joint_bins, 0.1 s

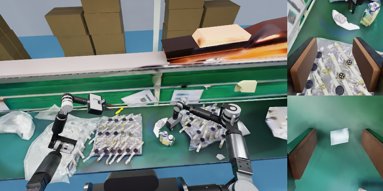R joints -5 71 -9 -66 91 78 13, 563 -315 13, -1 1 -100, 55 -83 -1, 43. L joints -150 -82 120 -100 -70 93 13, 578 162 352, 16 -76 -63, -98 -20 0, 34. Camera -58 -39 1146, 68 -3 -73, -7 -100 -2

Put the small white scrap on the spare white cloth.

128 128 128 128 128 128 128 107 128 128 128 128 128 128 128 117
